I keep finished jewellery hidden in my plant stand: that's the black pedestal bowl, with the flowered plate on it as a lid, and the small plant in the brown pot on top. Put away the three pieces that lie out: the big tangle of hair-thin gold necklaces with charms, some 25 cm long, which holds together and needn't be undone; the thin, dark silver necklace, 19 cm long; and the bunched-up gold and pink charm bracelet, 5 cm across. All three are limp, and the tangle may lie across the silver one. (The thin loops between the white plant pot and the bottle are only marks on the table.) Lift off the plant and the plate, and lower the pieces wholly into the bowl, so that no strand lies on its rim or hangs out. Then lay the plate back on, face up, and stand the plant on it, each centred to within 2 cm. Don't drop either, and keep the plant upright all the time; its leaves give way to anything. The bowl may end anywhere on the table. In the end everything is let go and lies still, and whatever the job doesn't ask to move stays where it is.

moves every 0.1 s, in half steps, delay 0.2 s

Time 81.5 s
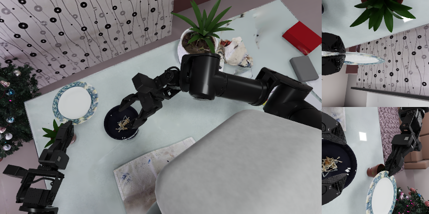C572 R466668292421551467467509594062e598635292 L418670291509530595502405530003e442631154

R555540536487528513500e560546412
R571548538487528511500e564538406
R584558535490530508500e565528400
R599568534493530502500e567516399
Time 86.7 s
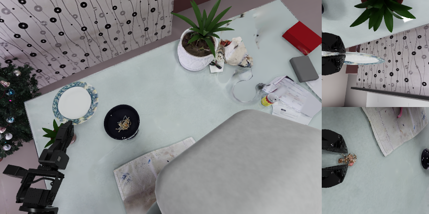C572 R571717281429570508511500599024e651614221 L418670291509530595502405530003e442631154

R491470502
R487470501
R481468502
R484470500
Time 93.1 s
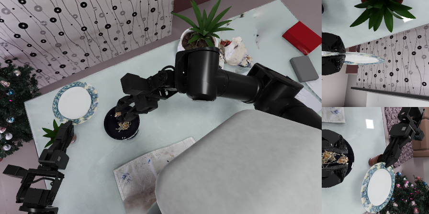C572 R462662294426564481474499597024e588631298 L418670291509530595502405530003e442631154

R499528504
R499534504
R499534504
R500526502
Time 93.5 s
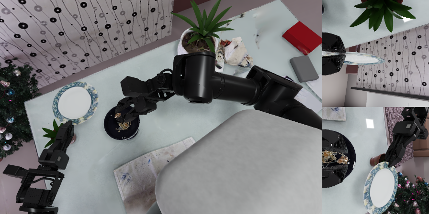C572 R461667294426564481474499597024e588632297 L418670291509530595502405530003e442631154

R500524502
R497526503
R497532503
R498534501
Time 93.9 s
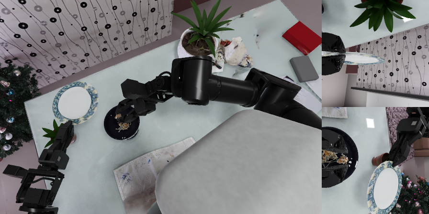C572 R460671295426564481474499597024e589633296 L418670291509530595502405530003e442631154

R498524500
R498522500
R496524501
R496532501
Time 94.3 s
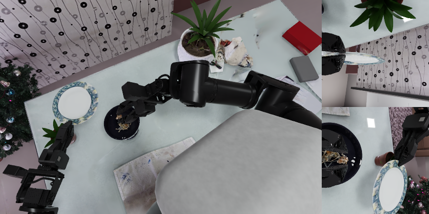C572 R459676296426564481474499597024e589634295 L418670291509530595502405530003e442631154

R496532499
R496522499
R496522499
R496522501
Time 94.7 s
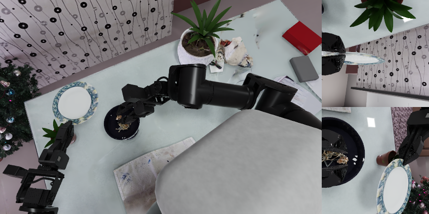C572 R459682296426564481474500597024e588635294 L418670291509530595502405530003e442631154

R498526500
R499516498500500500521
R499506498500500500521
R500500500500500500519
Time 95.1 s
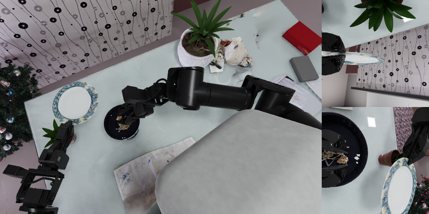C572 R458686296426564481474500597025e588636293 L418670291509530595502405530003e442631154

R500500500500500500508
hold
hold
R500490500
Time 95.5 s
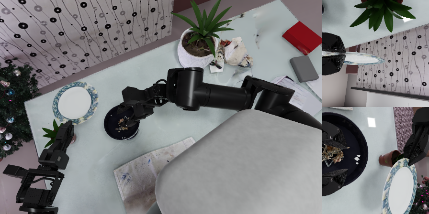C572 R458686296426564481474500597043e587636293 L418670291509530595502405530003e442631154

R500482500
R498470500500500502507
R498466501500500502507
R500466502500500500506
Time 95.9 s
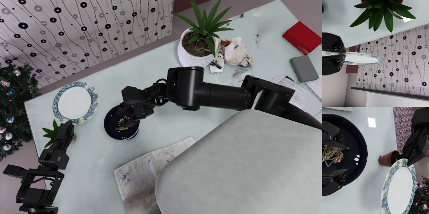C572 R458683296426564480474500597045e587636294 L418670291509530595502405530003e442631154

R499468504
R498470501
R498472500
R498482500
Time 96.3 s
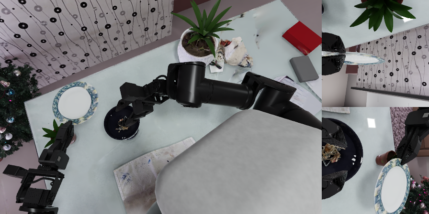C572 R458678296426565480475500597050e587635295 L418670291509530595502405530003e442631154

R498490501
hold
hold
hold
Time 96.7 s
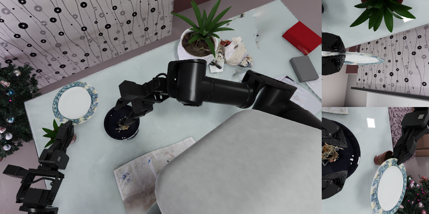C572 R458676296426564481474500597050e589634295 L418670291509530595502405530003e442631154

R515492506500500502500e519504496
R561480521495502505500e563510484
R622470541492506506500e617510468
R665466550497506503500e649500453
R676464536504502499500e650484447
R656468517507498496500e627472452
